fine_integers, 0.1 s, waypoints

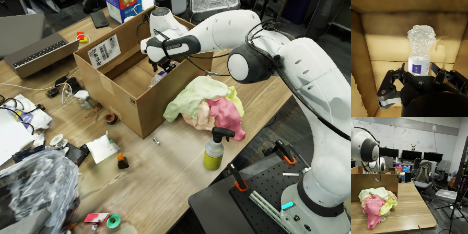R 764 153 51, 3 -1 -100, -91 -41 -3, 84. Camera -71 504 952, 53 -27 -81, -44 -90 0
76407,15340,5120,-26278,17042,-519,8400

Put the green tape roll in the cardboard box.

76294,15274,5083,-26193,16996,-348,8369
